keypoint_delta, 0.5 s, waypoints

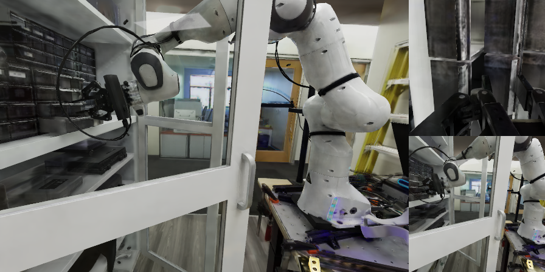R -421 46 623, -96 28 -9, -28 -96 -1, 33. Camera 126, 1 20 98, 100 -5 0

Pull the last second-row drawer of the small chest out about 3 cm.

R501493501498494500501502500
